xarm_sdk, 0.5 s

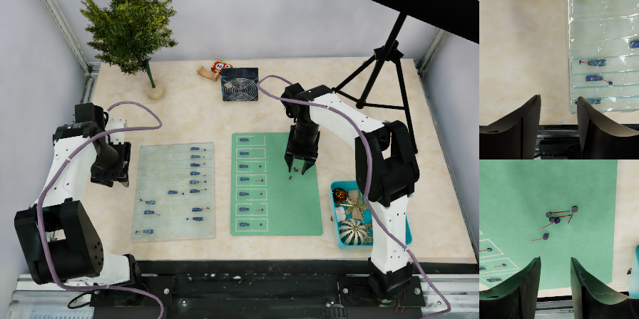R 323 -122 51, -3 1 -100, -25 -97 0, 30. L 258 352 112, 24 -1 -97, -1 -100 1, 40. Camera -155 16 959, 49 2 -87, 0 -100 -2
right.set_servo_cartesian([323.2, -122.3, 51.2, -179.8, 2.0, -14.5])
right.set_gripper_position(294)
left.set_servo_cartesian([257.7, 351.6, 112.2, 179.7, -14.1, -0.2])
left.set_gripper_position(390)

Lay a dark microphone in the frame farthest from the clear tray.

right.set_servo_cartesian([326.4, -120.3, 41.0, -180.8, -2.0, -22.2])
right.set_gripper_position(299)
left.set_servo_cartesian([257.5, 351.5, 112.2, 179.7, -14.1, -0.2])
left.set_gripper_position(385)
